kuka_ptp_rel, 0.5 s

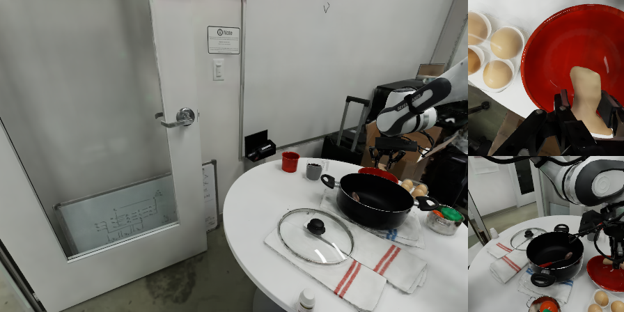R joints -11 74 -20 -68 17 141 33, 659 -339 105, -2 -13 -99, 89 44 -7, 33. Camera 345 714 602, 71 -53 -46, -59 -81 1

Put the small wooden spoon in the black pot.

PTP_REL {A1 9.49, A2 -13.49, A3 2.99, A4 -27.62, A5 -7.78, A6 17.44, A7 -15.51}
GRIP(0.0)
